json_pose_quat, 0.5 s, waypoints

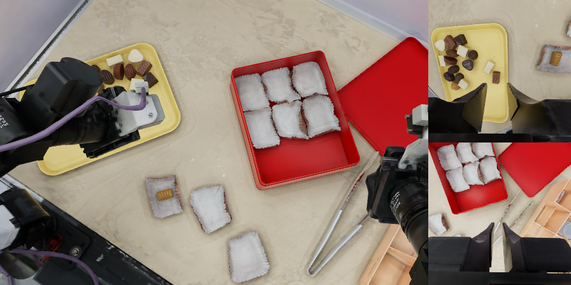R 361 -157 206, 61 32 -72, 46 -89 0, 13. L 231 255 113, 50 -20 -84, -61 -77 -18, 37. Camera 153 -2 751, 22 14 -96, 53 -85 0
{"right": {"position": [0.361, -0.157, 0.206], "rotation": [0.089, -0.900, -0.222, -0.363], "gripper": 0.013}, "left": {"position": [0.231, 0.255, 0.113], "rotation": [0.003, 0.898, -0.340, 0.281], "gripper": 0.037}}

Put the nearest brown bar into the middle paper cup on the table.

{"left": {"position": [0.246, 0.286, 0.098], "rotation": [0.010, 0.886, -0.359, 0.293], "gripper": 0.038}}
